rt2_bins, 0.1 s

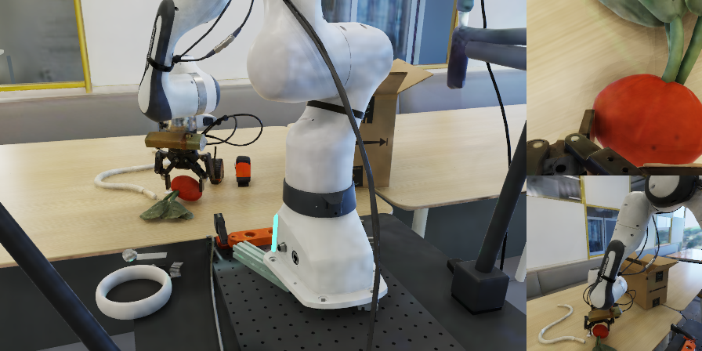R 477 178 26, 0 0 -100, 42 91 0, 88. Camera -664 275 489, 90 -25 -35, -26 -96 0

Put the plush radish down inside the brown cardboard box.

0 128 128 128 128 128 128 0
